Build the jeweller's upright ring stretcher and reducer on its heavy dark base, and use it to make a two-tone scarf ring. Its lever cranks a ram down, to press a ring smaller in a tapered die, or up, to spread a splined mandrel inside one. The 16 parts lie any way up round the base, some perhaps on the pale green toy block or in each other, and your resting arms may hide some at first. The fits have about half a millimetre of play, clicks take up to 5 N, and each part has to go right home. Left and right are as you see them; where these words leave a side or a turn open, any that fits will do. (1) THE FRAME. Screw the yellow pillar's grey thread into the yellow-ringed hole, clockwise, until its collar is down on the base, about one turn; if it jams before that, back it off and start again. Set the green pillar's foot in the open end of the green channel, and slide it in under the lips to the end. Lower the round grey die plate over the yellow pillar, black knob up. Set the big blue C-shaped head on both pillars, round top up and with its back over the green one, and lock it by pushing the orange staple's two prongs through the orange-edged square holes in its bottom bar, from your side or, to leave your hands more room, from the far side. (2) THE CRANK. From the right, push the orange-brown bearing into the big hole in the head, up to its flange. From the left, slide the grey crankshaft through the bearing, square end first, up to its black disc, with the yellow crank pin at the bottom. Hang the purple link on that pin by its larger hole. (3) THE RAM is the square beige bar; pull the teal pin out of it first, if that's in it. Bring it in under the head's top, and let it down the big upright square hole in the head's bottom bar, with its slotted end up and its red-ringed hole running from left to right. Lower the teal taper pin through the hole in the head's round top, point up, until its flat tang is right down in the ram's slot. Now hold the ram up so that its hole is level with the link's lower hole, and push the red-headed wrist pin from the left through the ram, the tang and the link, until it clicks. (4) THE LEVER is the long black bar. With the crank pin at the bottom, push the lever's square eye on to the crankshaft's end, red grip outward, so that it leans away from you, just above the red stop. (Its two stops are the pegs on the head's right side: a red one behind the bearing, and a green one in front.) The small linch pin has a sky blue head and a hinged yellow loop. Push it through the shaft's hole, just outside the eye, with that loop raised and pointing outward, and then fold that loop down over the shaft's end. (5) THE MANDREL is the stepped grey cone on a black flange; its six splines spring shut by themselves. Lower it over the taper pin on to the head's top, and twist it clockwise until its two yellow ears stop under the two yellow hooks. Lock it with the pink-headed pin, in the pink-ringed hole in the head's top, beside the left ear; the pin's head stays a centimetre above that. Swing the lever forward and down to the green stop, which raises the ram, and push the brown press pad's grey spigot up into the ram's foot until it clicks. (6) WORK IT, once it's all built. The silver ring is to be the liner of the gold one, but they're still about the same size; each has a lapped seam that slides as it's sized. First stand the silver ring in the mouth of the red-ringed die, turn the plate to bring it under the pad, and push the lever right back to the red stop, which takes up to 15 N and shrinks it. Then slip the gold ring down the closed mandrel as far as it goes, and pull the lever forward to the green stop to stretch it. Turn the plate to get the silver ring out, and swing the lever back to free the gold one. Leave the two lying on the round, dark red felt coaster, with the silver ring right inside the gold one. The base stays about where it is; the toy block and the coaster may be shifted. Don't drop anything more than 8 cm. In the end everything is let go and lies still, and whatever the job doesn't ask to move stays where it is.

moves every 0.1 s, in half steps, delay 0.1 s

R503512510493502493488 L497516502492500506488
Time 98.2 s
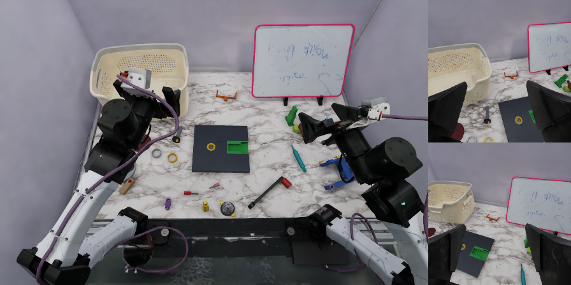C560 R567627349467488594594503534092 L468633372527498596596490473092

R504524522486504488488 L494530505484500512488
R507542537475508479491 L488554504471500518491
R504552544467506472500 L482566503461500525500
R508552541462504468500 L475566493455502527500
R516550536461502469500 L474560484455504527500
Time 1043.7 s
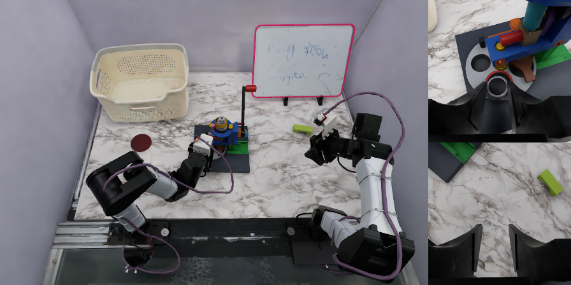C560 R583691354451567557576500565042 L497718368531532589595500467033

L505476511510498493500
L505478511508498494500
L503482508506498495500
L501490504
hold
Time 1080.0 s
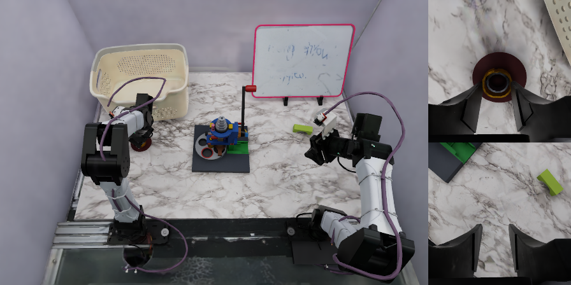C560 R583691354451567557576500565042 L426729383453585525545499589043

L498512501
L497510500
L498510497
L498510497
L498510497
L498510497
L498510497
L499510496
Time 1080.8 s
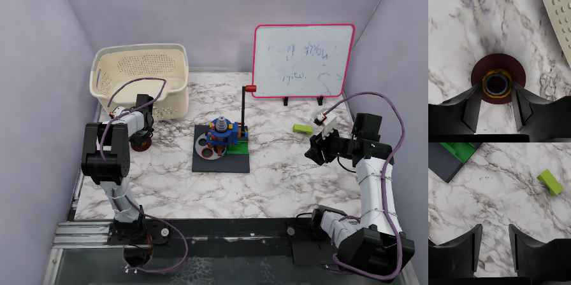C560 R583691354451567557576500565042 L426729384452584526545498589043

L500510497
L502510496
L504510495
L504510495
L504510495
L504508495
L503506493
L503506493
L503506493
L503506493
L503506493
L503506493
L503506493
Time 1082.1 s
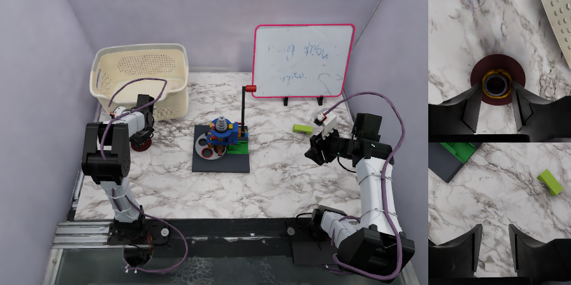C560 R583691354451567557576500565042 L426730384452583526545498589043

L503506493
L503506493
L504506495
L503506493
L504506495
L504506495
L504506495
L503506493
L503506493497500500500
L503506493
L504506495
L504506495
L504506495
L503506493
L504506495
L504506495
L504506495
L504506495
L504506495
L504506495
L504506495
L504506495
L503506493
L503506493
L503506493
L503506493
L503506493
L503506493
L503506493
L503504493
L503504493
L503504493
L503504493
L503504493
L503504493
L503504493
L503504493
L503500493
L503496493
L501496492
L503498490
L503496493
L504496495
L502500496
L502502496
L502502496
L503502493
L503502493
L503502493
L503502493
L501502494
L502502496
L502502496
L502502496
L502502496
L500502497
L499502496
L499500496
L499500496
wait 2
L500502497498500501519
L500502497498500501519
L499500496498500501515
L498500494
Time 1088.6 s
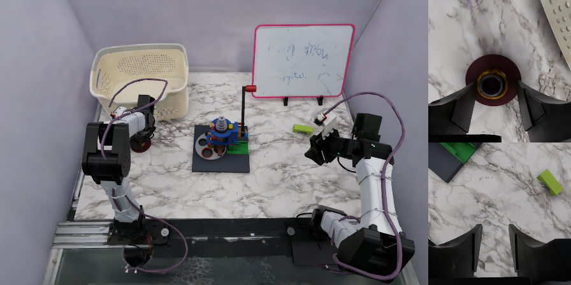C560 R583691354451567557576500565042 L426730384452583527546498589061

L498500494
L498500494
L498500494
L498500494
L498500494
L499500496
L498500494
L498500497
L498500497
L498500497
L498500497
L498500497
L499500496
L498500497
L498500497
L499500496
L507486493
L516470488
L526456484
L530440483
L525424487
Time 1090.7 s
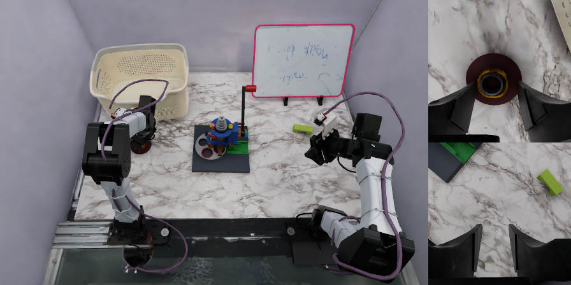C560 R583691354451567557576500565042 L429729380452585522544502590062

L514408495510502500500
L503394510518500502500
L500382524527500503500
L501396539530500503500
L499414547530500503500
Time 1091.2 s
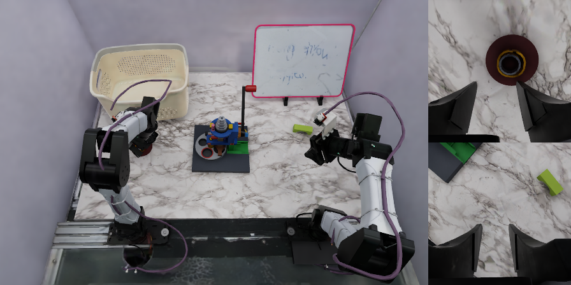C560 R583691354451567557576500565042 L431722371452587515545509589062

L497432554530500503500
L498438556530500503500
L499438560531500502500
L499438560531500502500
L498442558531500502500
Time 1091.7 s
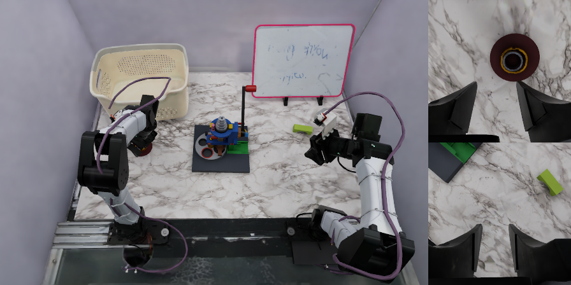C560 R583691354451567557576500565042 L431719372453586516545508589062

L496456542524500503500
L494478526515500504500
L495496513505500504500
L496502505
L497504502
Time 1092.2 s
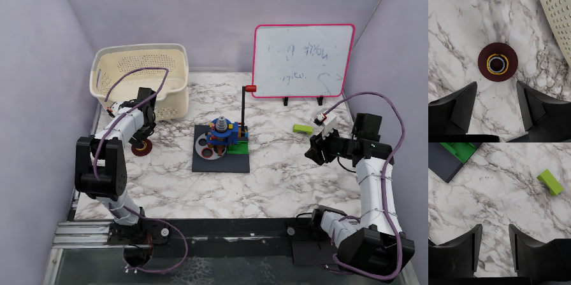C560 R583691354451567557576500565042 L431713377452584526545498590062

L498504501
L500506500
L500506500
L499506498
L499506498
L502506499
L502504499
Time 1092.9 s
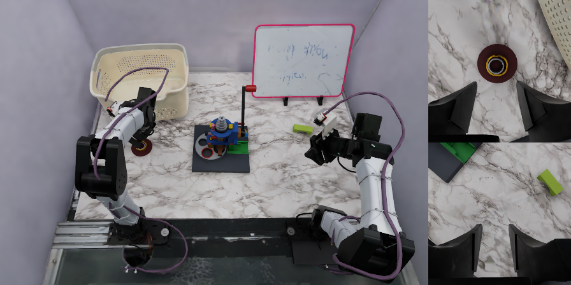C560 R583691354451567557576500565042 L430713377452584525544498590062

hold
hold
hold
hold
hold
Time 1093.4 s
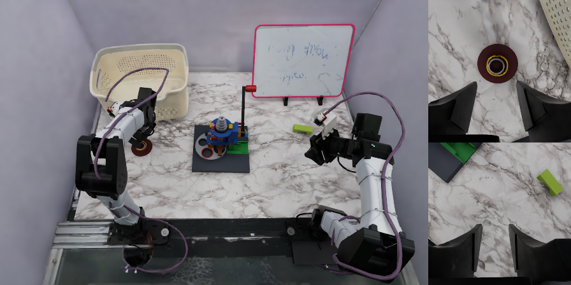C560 R583691354451567557576500565042 L430714377452584525544499590062

hold
hold
hold
hold
hold
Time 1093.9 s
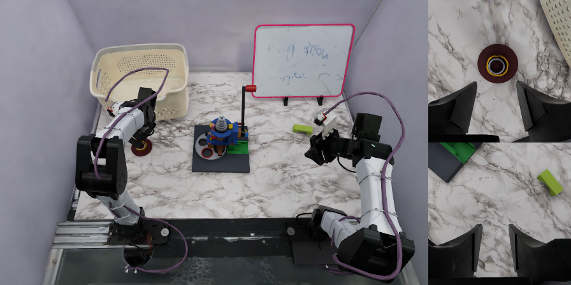C560 R583691354451567557576500565042 L430714377452584525545499589062

hold
hold
hold
hold
hold
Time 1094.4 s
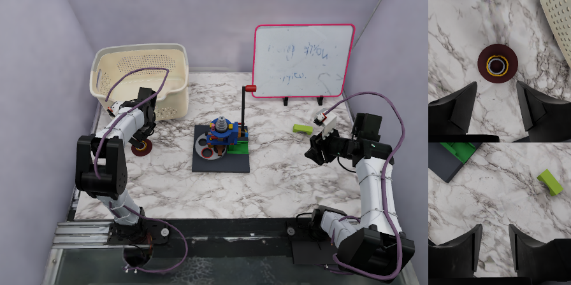C560 R583691354451567557576500565042 L430714377452584525545499589062

done
